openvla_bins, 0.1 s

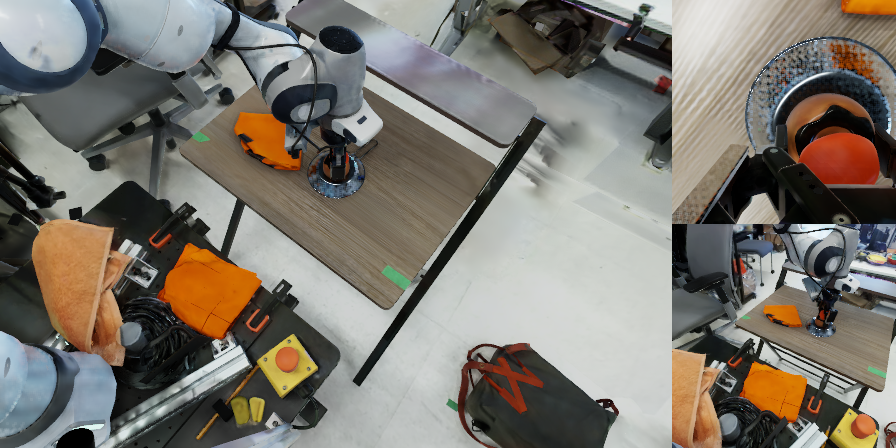R 3 -133 976, -1 45 89, -2 -89 45, 61. Camera 850, 1 -45 -89

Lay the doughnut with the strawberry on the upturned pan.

128 126 124 128 128 128 226
